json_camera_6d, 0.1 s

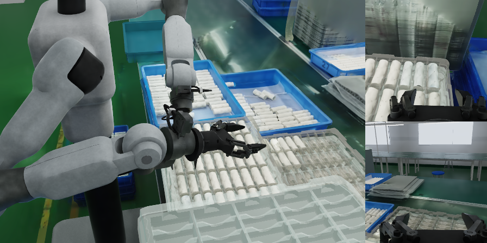R 182 38 908, 86 -6 50, 46 50 -73, 89. L 3 134 1053, 6 95 -30, -98 0 -18, 69. Camera 926, 0 -82 -57
{"right": {"position": [0.182, 0.038, 0.908], "rotation": [0.206, -0.864, -0.460, 0.459, 0.500, -0.734], "gripper": 0.089}, "left": {"position": [0.003, 0.134, 1.053], "rotation": [0.173, -0.306, -0.936, -0.983, 0.002, -0.182], "gripper": 0.069}}

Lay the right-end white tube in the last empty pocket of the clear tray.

{"done": true}
